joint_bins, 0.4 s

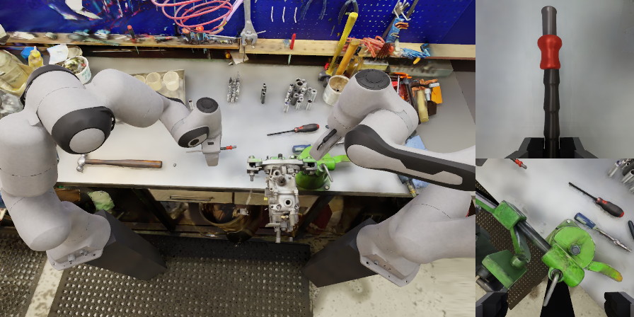R joints -1 -41 -1 -158 1 118 45, 226 -285 320, 0 3 -100, 71 -70 -2, 78. L joints 8 28 -2 -127 2 153 75, 343 100 53, -1 2 -100, -99 -14 1, 12. Camera -218 -17 1077, 45 1 -89, 3 -100 1

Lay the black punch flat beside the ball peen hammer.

128 128 128 128 128 128 128 254 146 113 128 102 127 139 152 0
